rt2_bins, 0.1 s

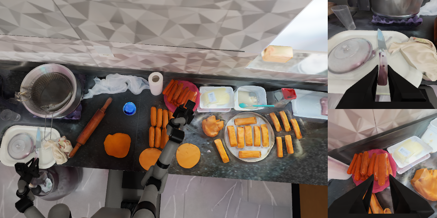R 593 -354 142, 72 -25 -64, -40 -91 -9, 37. L 252 487 42, 85 1 -53, 1 -100 0, 22. Camera 347 -238 1289, 19 1 -98, 6 -100 0

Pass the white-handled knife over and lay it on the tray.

0 129 129 128 129 128 129 150 128 127 126 127 127 128 255
